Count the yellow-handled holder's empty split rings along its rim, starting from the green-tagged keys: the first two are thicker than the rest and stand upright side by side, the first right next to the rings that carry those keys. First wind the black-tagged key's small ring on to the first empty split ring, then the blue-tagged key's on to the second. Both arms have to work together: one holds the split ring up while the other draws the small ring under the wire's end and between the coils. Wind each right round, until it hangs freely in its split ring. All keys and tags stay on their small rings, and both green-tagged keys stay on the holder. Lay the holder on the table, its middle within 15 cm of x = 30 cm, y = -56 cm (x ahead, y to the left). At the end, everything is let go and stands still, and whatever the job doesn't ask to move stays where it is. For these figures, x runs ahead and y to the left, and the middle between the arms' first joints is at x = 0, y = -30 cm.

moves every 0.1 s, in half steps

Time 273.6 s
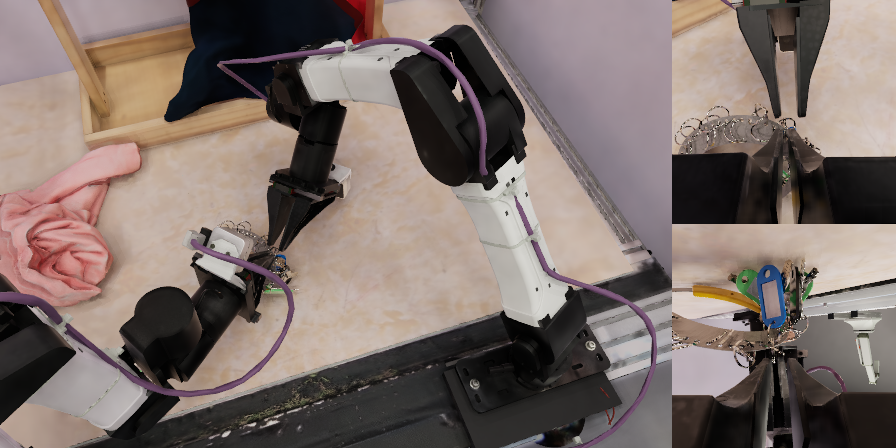C558 R481667340476569432590489457015 L477665332545513588589500454006

R488510498505500506500
R488508498505502506500 L499498502
R486504498505502506500 L499494504
R486504498 L499492504
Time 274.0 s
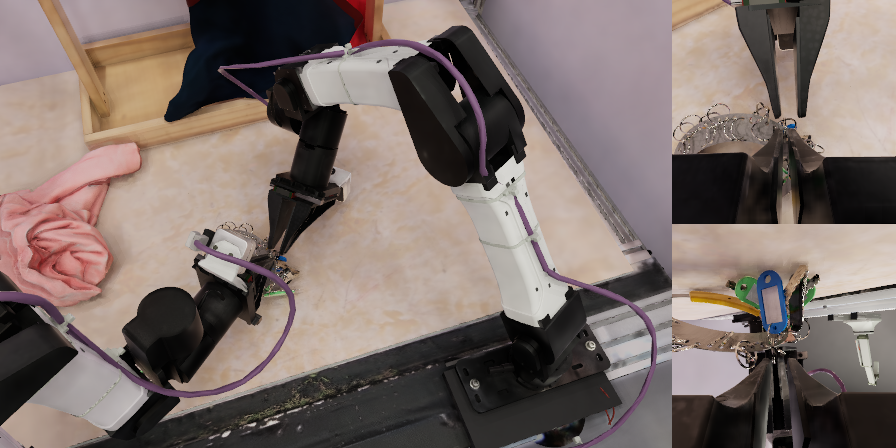C558 R481668339475569432590489457015 L477666332545515588589501454006

R487500500 L499488504
R487498500 L499488504505500497495
R487496500 L499486504506500495495
R487498500 L499486504506500495495
